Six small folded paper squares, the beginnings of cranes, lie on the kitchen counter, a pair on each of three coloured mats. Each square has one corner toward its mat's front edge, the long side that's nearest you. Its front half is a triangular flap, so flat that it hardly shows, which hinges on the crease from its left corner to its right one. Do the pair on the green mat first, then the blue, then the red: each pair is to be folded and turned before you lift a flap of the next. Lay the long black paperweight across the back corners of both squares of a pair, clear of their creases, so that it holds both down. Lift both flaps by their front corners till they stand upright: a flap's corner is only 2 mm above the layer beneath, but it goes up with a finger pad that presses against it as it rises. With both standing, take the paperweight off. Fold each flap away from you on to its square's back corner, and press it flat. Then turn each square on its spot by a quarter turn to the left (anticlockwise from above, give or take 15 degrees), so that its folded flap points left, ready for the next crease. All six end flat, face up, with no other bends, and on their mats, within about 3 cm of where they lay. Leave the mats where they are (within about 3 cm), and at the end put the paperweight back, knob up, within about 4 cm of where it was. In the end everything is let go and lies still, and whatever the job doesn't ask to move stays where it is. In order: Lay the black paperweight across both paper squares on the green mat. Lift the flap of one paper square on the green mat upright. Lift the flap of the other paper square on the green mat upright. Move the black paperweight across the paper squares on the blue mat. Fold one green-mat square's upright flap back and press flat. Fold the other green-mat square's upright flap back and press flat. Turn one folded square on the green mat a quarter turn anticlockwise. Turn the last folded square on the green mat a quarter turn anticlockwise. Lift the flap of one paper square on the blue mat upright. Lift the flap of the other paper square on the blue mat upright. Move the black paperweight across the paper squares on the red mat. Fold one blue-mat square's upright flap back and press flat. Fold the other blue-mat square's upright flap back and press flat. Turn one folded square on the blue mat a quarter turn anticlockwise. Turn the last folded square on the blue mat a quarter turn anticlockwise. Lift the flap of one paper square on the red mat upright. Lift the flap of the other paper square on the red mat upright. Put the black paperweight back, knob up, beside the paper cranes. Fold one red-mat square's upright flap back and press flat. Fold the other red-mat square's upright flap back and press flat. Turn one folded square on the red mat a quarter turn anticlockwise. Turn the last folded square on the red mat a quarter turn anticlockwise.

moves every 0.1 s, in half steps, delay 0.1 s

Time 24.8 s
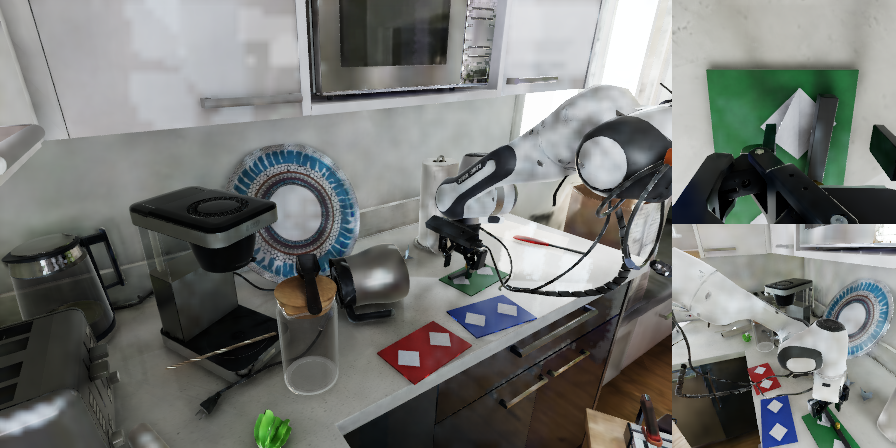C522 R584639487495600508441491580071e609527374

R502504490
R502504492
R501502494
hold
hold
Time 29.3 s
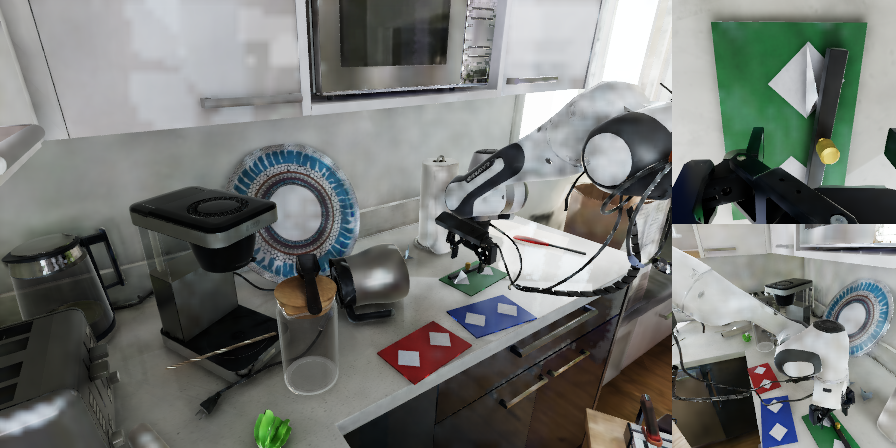C522 R594636491498599512442489581088e611526374

R573544542484496500500
R534550530487496503500
R502542519491494504500
R485528511494494507500
R485512505496494507500
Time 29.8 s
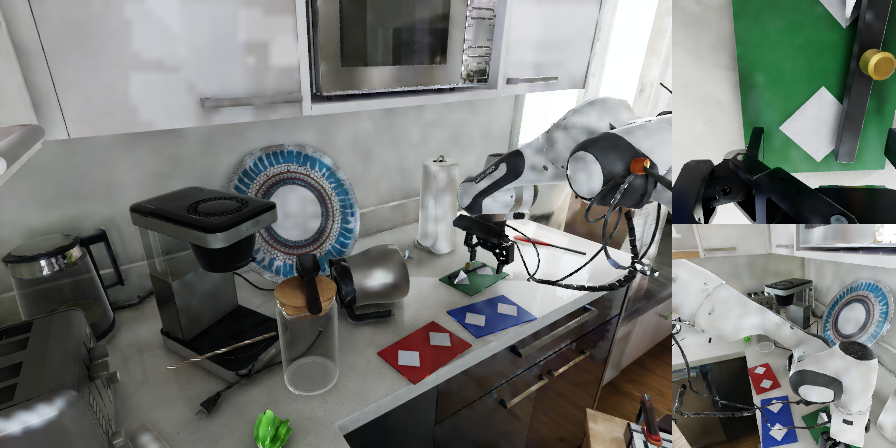C522 R608643497501600505443496582088e613533383

R485502501496494507500
R488496497496494507500
R489496495496494507500
R489498494496494507500
R489500494496494507500
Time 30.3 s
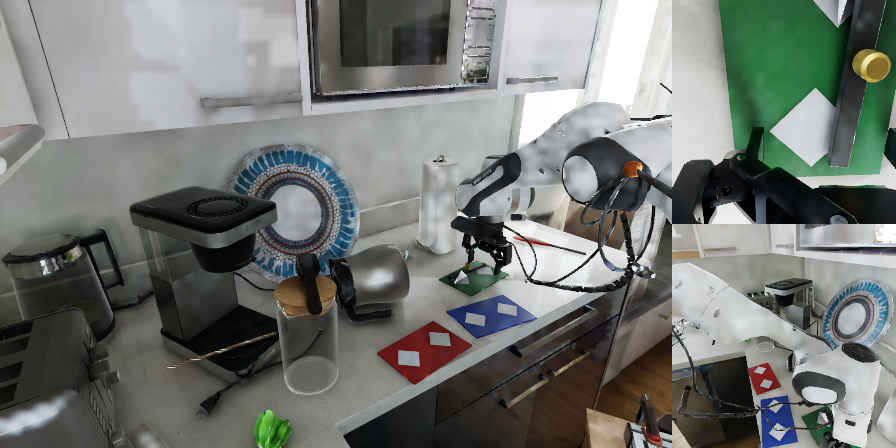C522 R607644498501600505442496582088e612534384

R493498494496496507500
R497498497497498505500
hold
hold
hold
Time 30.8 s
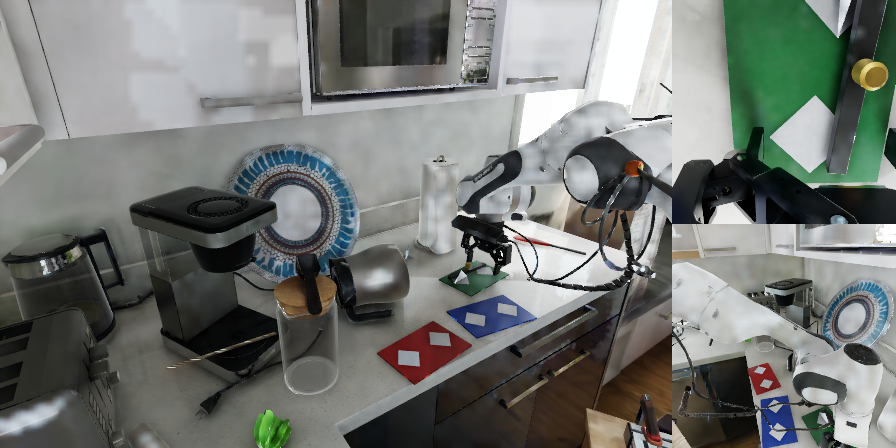C522 R606644498498600503441496581088e613534384

hold
hold
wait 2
R500500500500500500489
R500500500500500500489
R500494502502500500492
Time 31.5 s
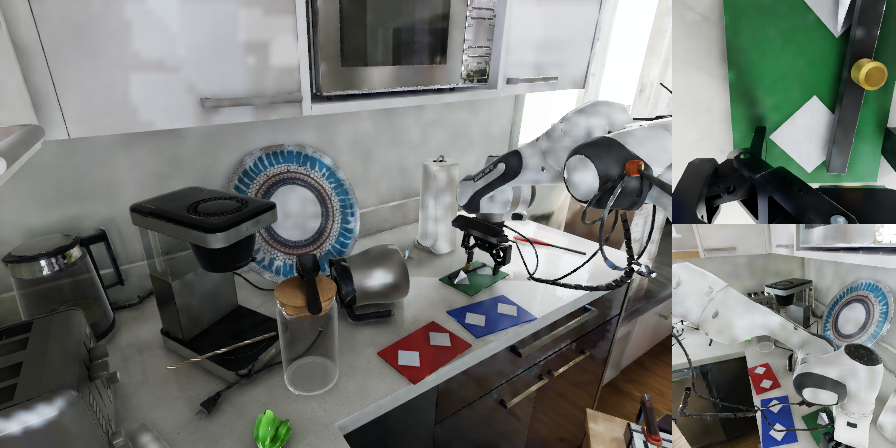C522 R606644498497600503441496580080e613534384

R499488504
R499482506504500501500
R498476508
R499478504
R500482502
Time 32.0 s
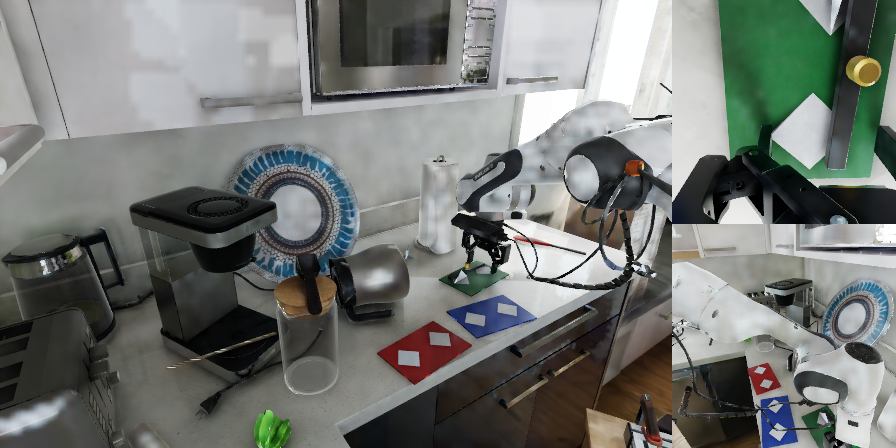C522 R606643499497600504441495580077e613534384

R500486498
R501490494
R501490494
R501490494
R501490494
R501492494
R501496494
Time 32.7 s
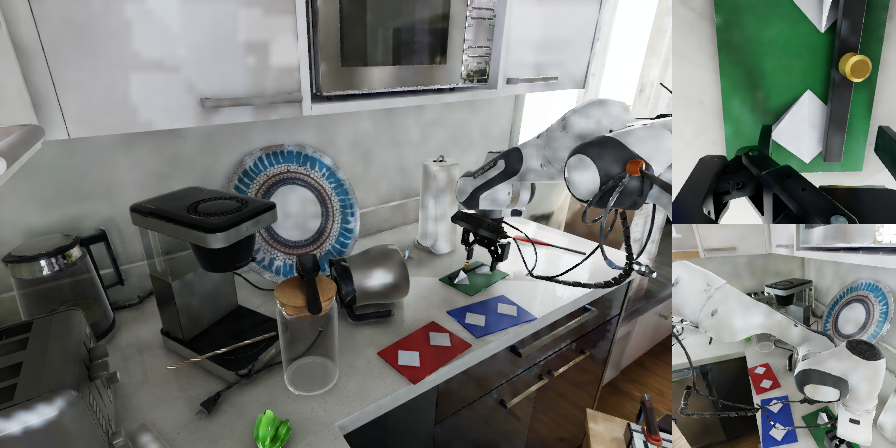C522 R605641499497600505441494580077e613534384

R503500495
R503502495
R503504495
R501504494
R501502496
